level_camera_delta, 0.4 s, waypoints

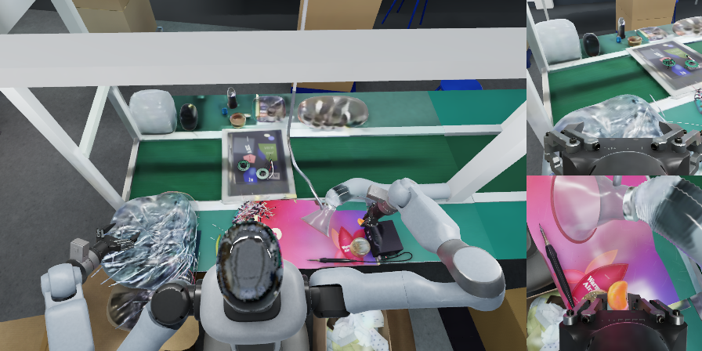R 423 1193 471, -16 99 4, 41 3 91, 27. L -488 1098 410, 26 59 76, 95 0 -32, 103. Camera 1352, 1 86 50, 100 -1 0

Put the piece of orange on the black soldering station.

R603545483502526499497
